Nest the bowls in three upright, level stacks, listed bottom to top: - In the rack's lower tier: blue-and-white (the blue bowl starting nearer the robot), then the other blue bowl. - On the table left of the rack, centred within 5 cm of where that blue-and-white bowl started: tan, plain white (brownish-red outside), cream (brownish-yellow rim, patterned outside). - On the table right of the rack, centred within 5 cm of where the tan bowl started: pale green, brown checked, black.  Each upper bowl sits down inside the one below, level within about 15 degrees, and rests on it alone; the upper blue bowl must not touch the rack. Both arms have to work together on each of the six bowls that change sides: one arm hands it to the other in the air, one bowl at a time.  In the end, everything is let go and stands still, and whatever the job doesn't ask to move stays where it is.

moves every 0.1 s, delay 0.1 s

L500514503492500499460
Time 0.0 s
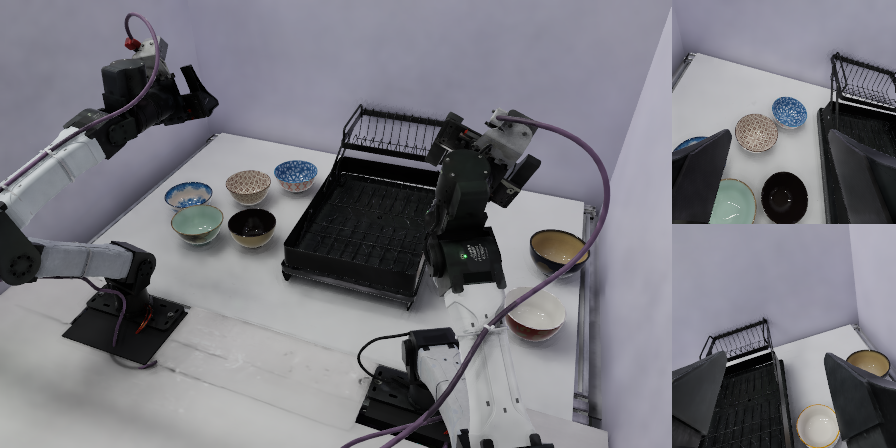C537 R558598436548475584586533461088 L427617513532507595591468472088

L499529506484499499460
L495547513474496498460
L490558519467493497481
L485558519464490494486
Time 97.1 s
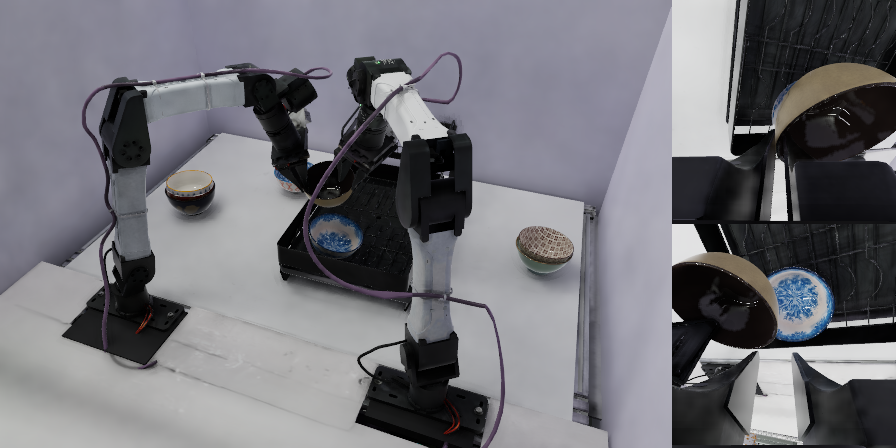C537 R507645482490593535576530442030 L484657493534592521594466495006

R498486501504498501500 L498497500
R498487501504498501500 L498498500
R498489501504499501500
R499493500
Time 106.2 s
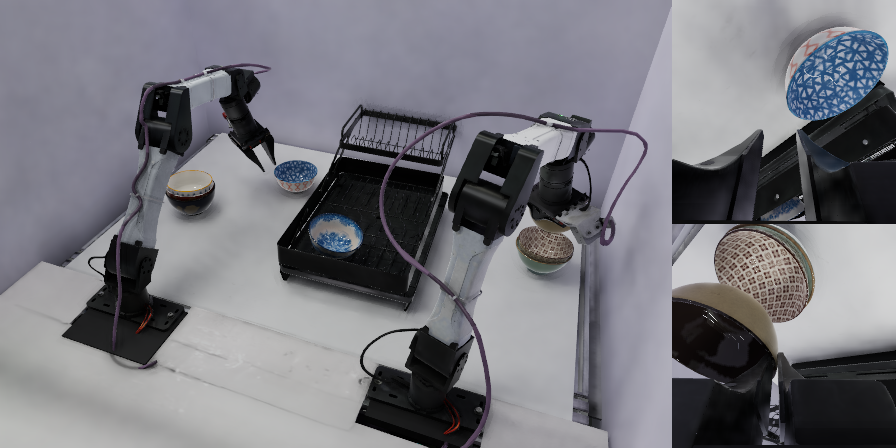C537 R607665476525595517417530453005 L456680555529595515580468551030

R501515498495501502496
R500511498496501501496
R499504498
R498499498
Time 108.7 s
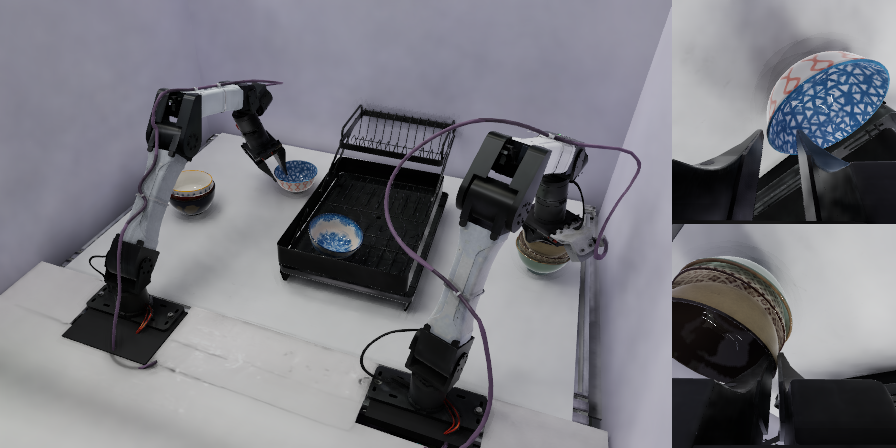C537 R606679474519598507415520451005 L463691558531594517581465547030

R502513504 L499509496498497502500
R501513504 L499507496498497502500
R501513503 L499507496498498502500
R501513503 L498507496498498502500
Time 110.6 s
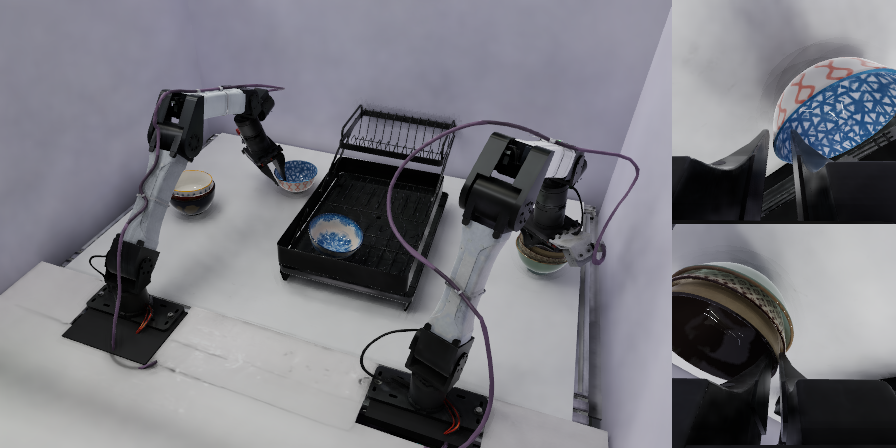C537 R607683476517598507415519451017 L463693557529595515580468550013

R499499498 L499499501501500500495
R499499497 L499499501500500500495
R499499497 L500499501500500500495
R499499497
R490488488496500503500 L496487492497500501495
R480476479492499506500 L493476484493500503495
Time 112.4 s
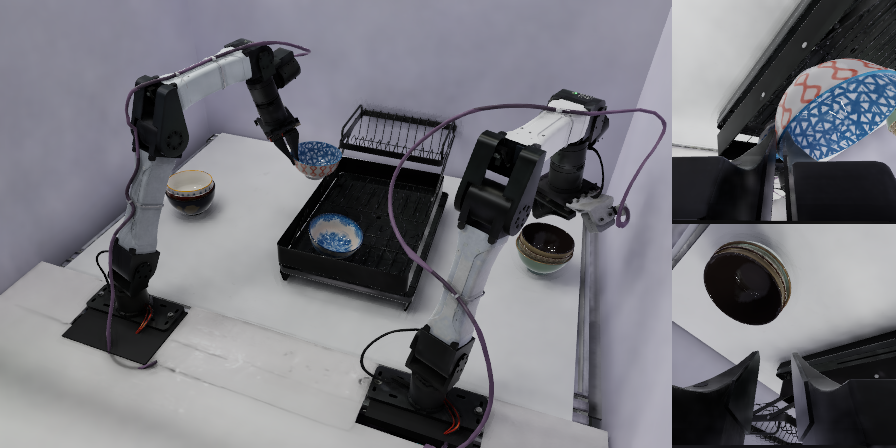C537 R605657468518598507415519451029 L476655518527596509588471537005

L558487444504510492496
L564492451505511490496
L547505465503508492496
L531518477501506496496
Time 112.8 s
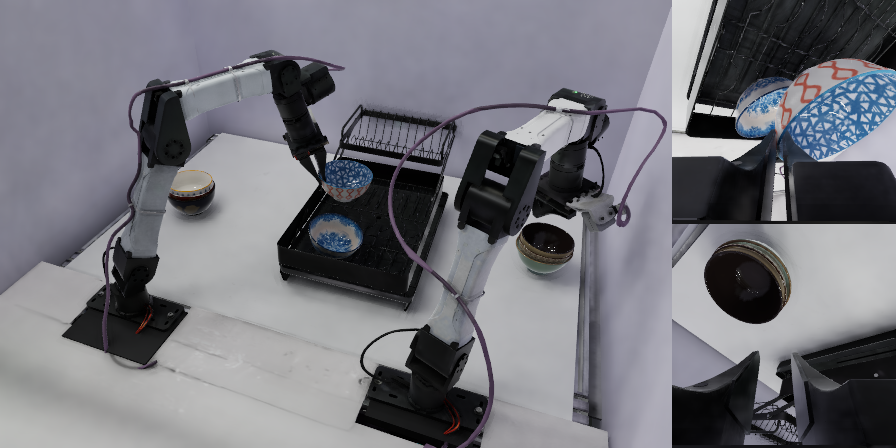C537 R605656468518598507415519450029 L492654496530595506592470524005

L516517493
L507510502
L507500505501498496496
L507496504502498495496
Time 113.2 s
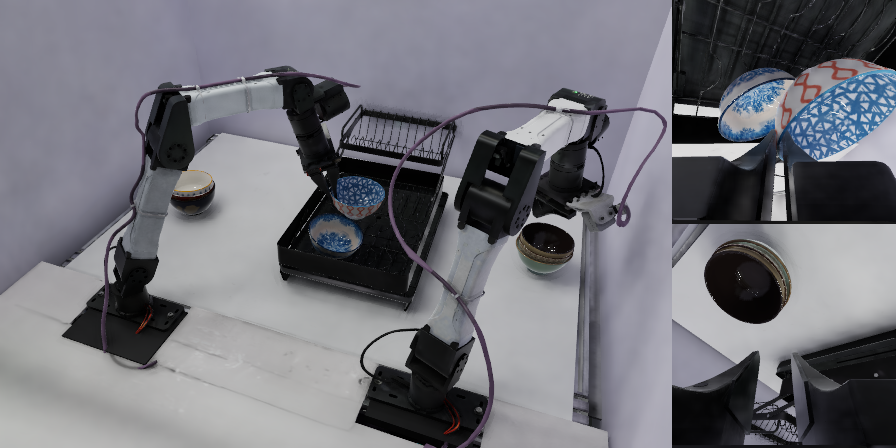C537 R605656468518598507415519450029 L499660489530595503594470518005

L505496503501499496496
L504494503501499496496
L504492502501499496496
L503492502501499497496
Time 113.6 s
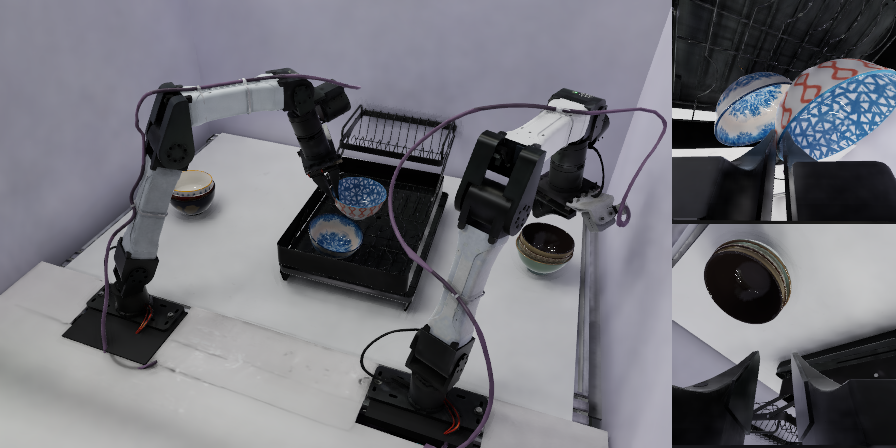C537 R605657468518598507415519450029 L500661489531595504593469518005

L501493501
L500494500
L500494500
L500494500
L500494500
L500494500
L500494500
L500495500
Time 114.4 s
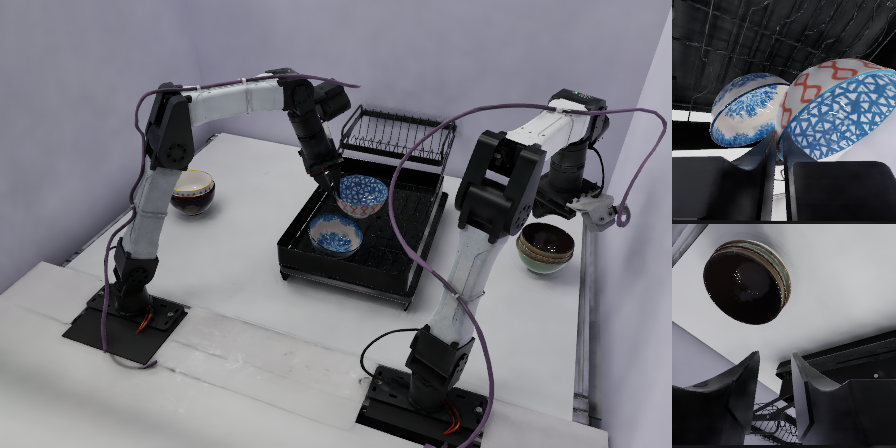C537 R605657468518598507415519450029 L500661490532595505593467519005

L500496500
L500498500
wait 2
L497498496500500499496
L494498491501499498496
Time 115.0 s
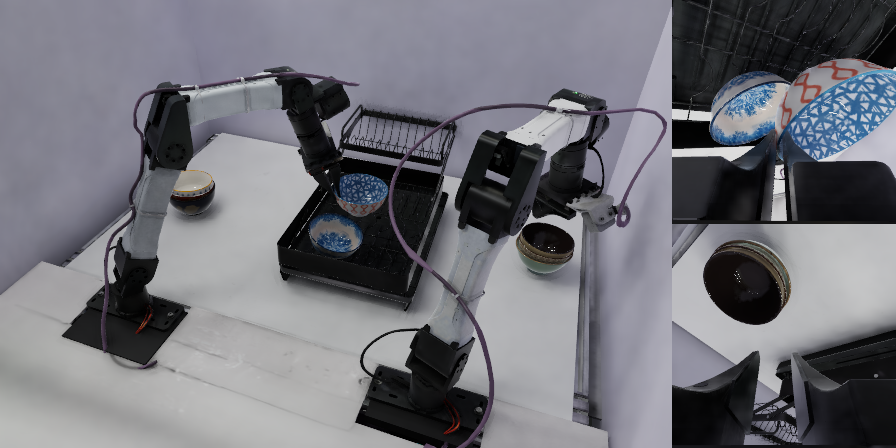C537 R605657468518598507415519450029 L500660490533594505592467519005

L487499483
L481503476
L481508473499500500496
L483511471
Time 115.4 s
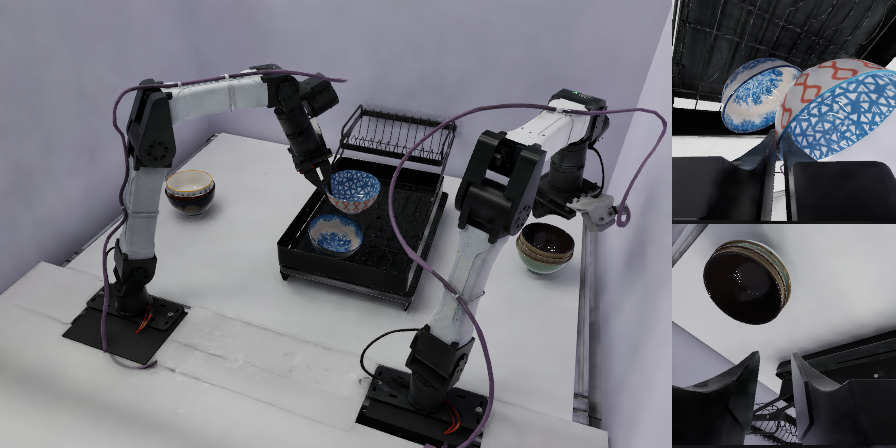C537 R605657468518598507415519450029 L495656486536593507591464520005

L487519473499501500496
L490525476
L495532485499501501496
L500536492
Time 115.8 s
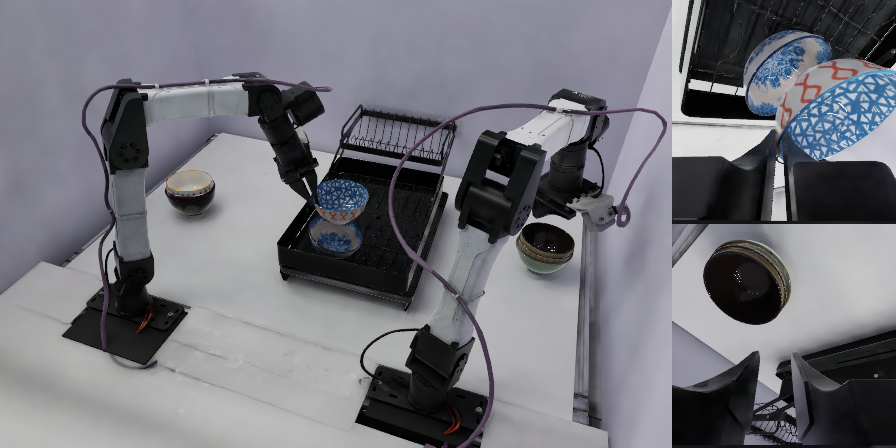C537 R605657468518598507415519450029 L489658478537593506591463520005

L501536496498501502496
L498534495498501504496
L499525495498501503496
L500519495499502503496
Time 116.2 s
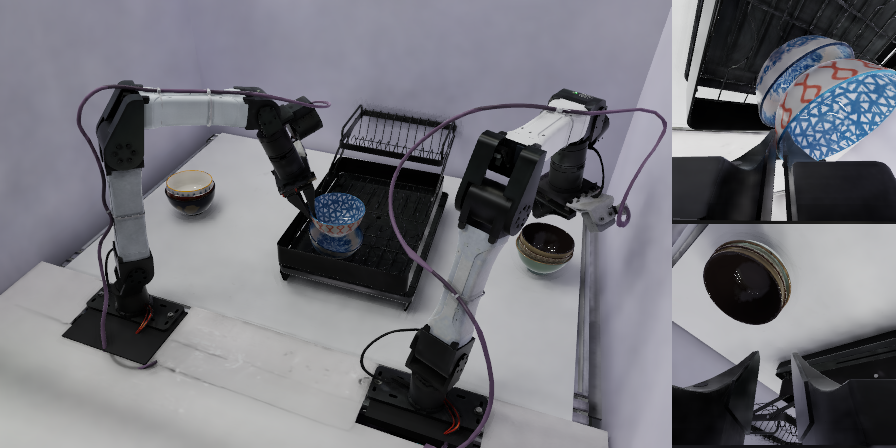C537 R605657468518598507415519450029 L488665477535593505591465520005

L500516496
L500516496499501503496
L499516496499501503496
L499516496499501503496
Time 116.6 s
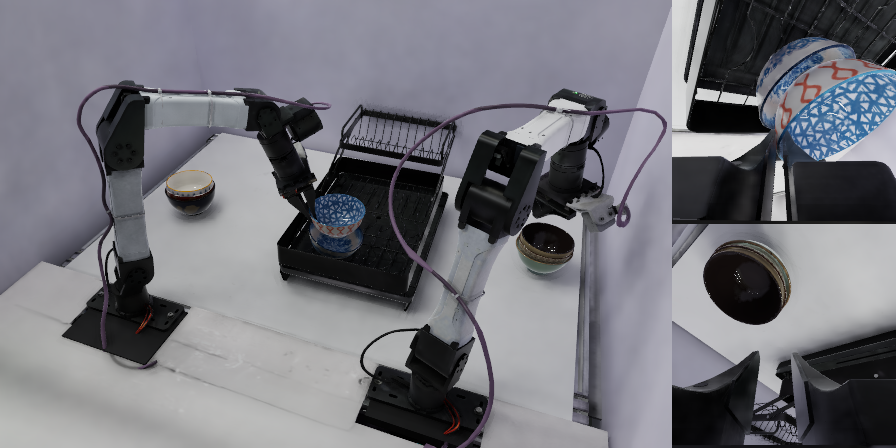C537 R605657468518598507415519450029 L488665477536593505591464520005

L499515496498501503496
L500511496
L501508498
L501507498
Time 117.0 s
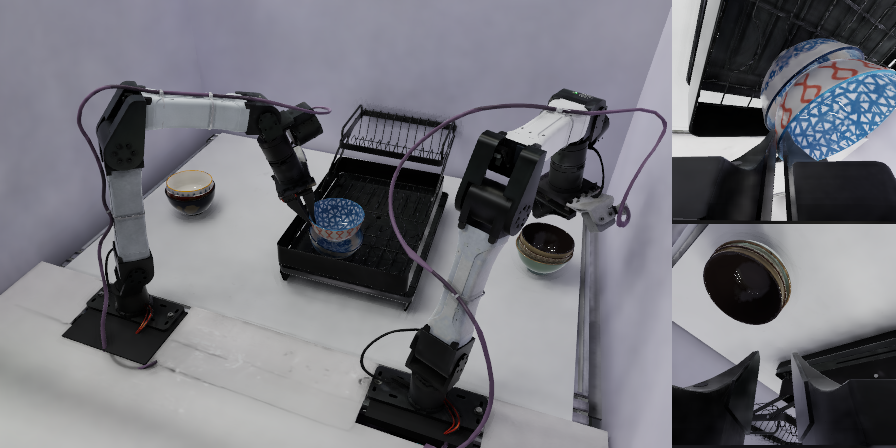C537 R605657468518598507415519450029 L488667476535594504592465520005

L500507499
L499505499
hold
hold
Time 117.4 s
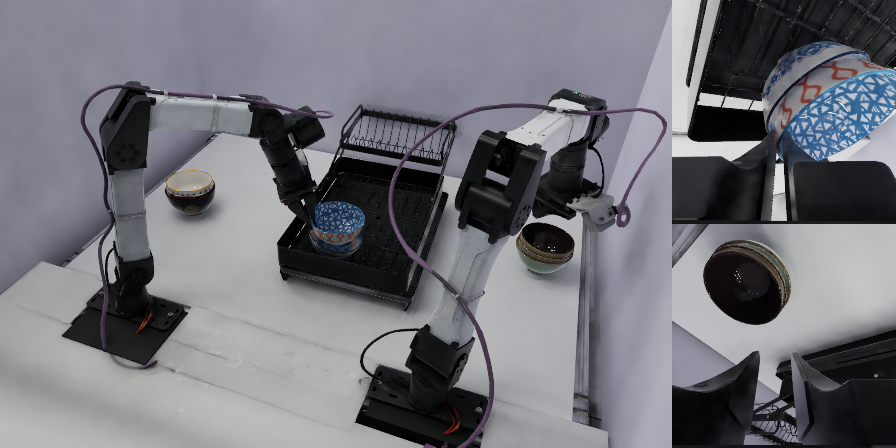C537 R605657468518598507415519450029 L488669476533594503592467520005

hold
L500499500500500500526
L500499500500500500526
L499499500500500500523
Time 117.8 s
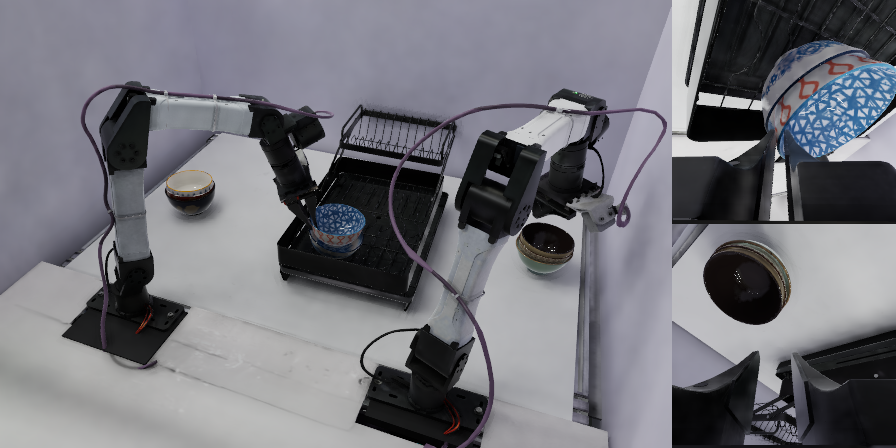C537 R605657468518598507415519450029 L488669476534594503592466520018

L497500500
L497500501
L497500501
L497500501
L483490495499501506500
L469480489496502510500
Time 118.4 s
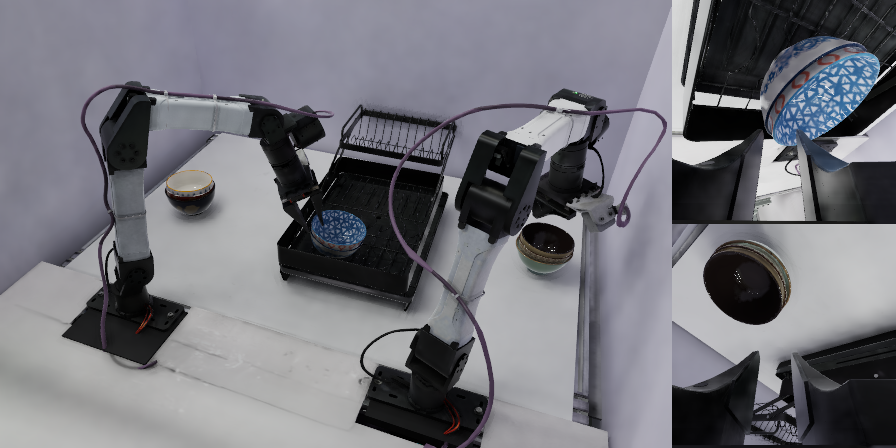C537 R605657468518598507415519450029 L488669476534594502592466520030

L462454494496502509500
L462431501498503505500
L474427516502501497500
L483435525504499493500
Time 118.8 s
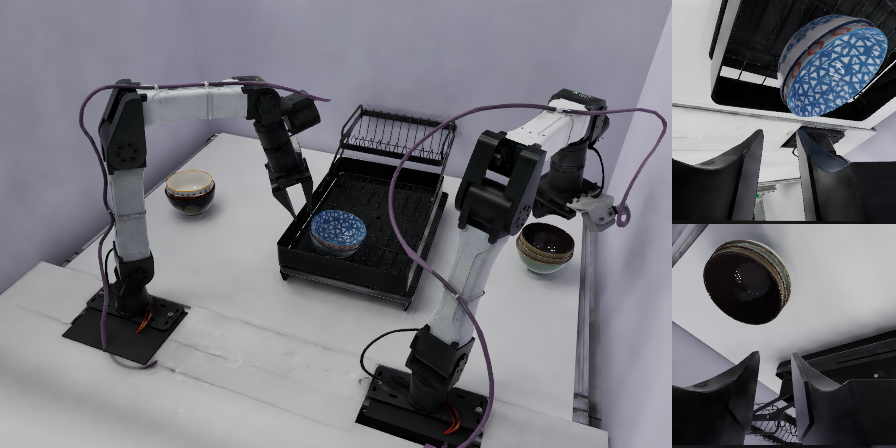C537 R605657468518598507415519450029 L482657476529596500594471520030

L487464516502500496500
L491485506
L493498498499503502500
L495500498499502502500
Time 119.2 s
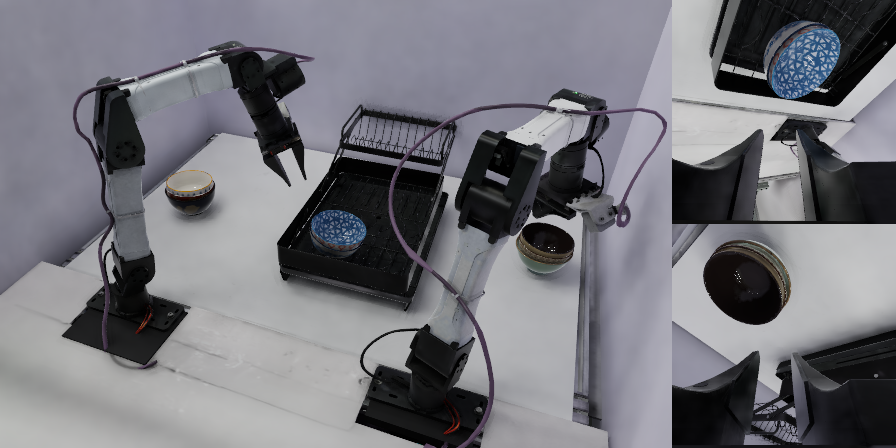C537 R605657468518598507415519450029 L480644481535594504591465521030

L497499499
L498499500
hold
hold
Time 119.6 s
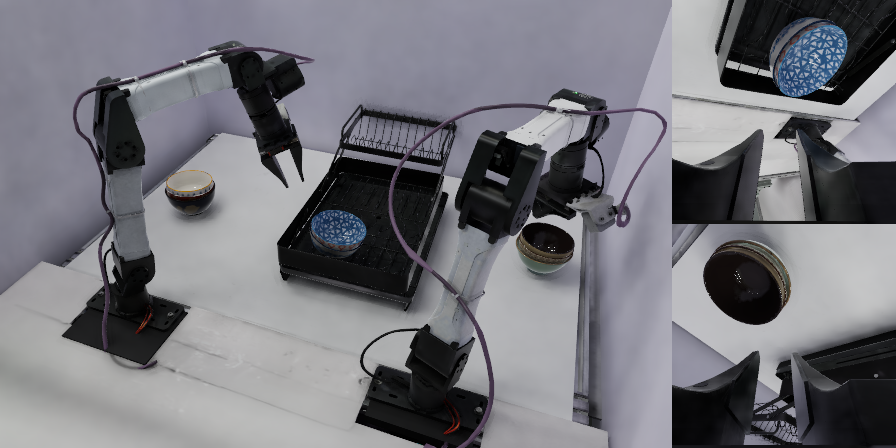C537 R605657468518598507415519450029 L479645481533594503592467520030

hold
hold
hold
hold
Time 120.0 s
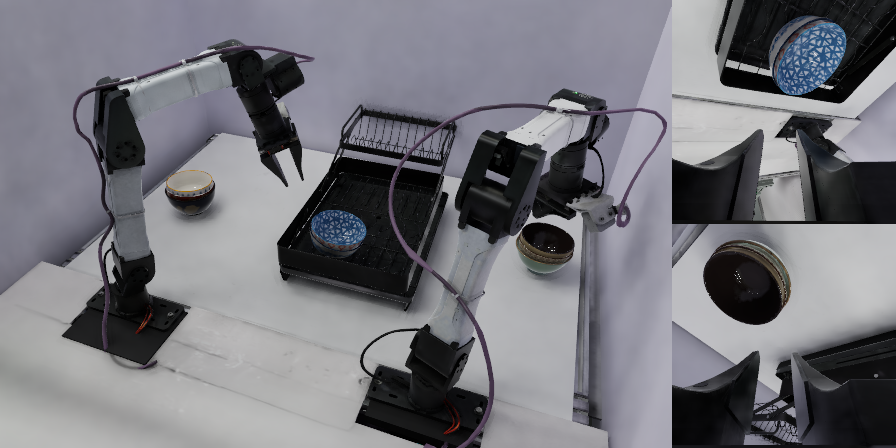C537 R605657468518598507415519450029 L479644481534594503592466519030

hold
hold
hold
hold
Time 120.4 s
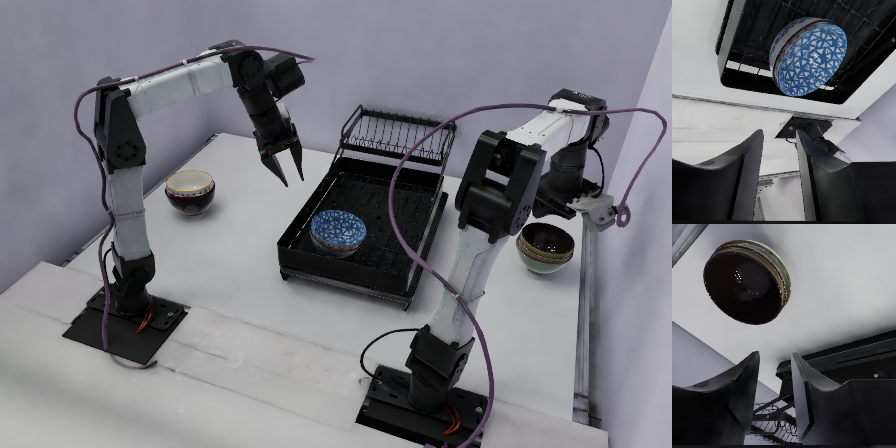C537 R605657468518598507415519450029 L479644481533594503592467520030

hold
hold
hold
hold
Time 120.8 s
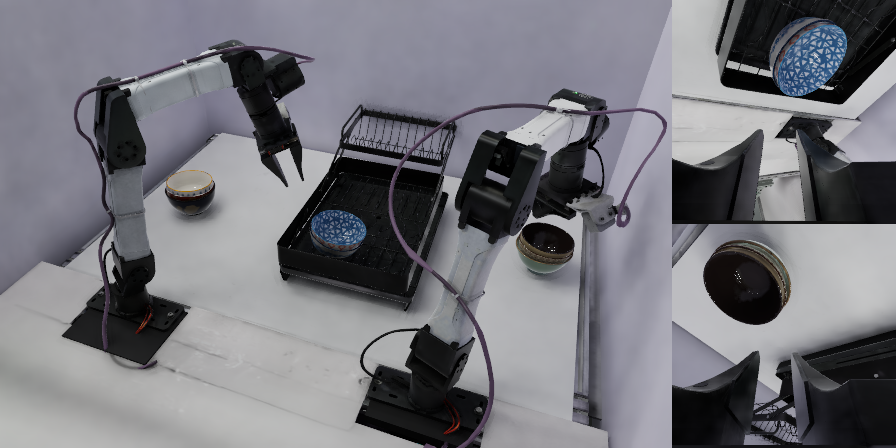C537 R605657468518598507415519450029 L479644481533594503592467520030

hold
hold
hold
hold
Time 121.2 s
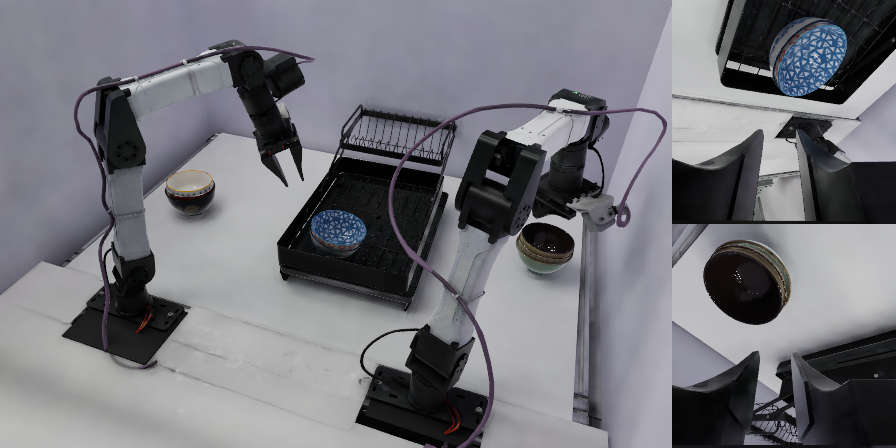C537 R605657468518598507415519450029 L479644481533594503592467520030

hold
hold
